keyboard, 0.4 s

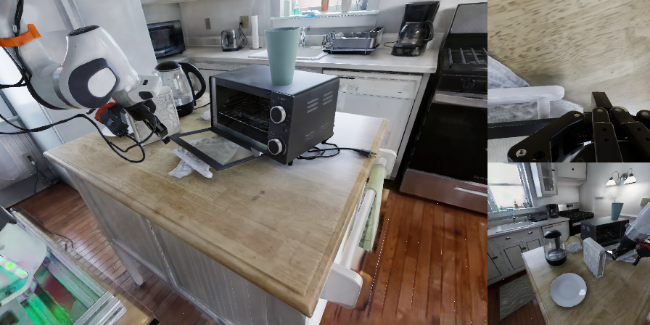R -279 336 677, 18 93 31, -67 -11 73, 1. Camera 391, -4 55 84, 100 8 0

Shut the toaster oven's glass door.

> d18 r47 w14 i2 l2
